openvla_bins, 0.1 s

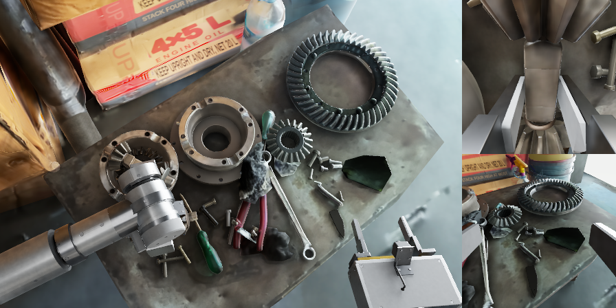R 264 128 779, -10 -75 65, 99 -4 11, 80. L -146 136 880, -7 34 94, 25 92 -32, 23. Camera 938, 6 -34 -94

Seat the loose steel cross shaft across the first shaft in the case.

128 128 128 128 128 128 253 128 126 118 128 128 128 0
